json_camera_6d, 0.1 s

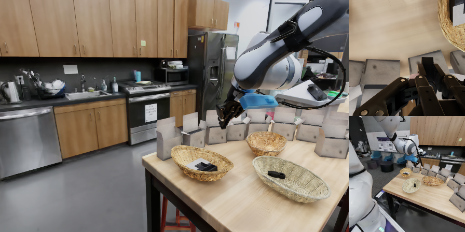R 193 26 748, -24 77 60, -91 5 -42, 18. Camera 423, 1 -95 -31
{"arm": {"position": [0.193, 0.026, 0.748], "rotation": [0.350, 0.641, -0.683, -0.907, 0.049, -0.419], "gripper": 0.018}}

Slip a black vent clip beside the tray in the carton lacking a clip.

{"arm": {"position": [0.151, 0.009, 0.794], "rotation": [0.392, 0.823, -0.410, -0.846, 0.148, -0.512], "gripper": 0.000}}
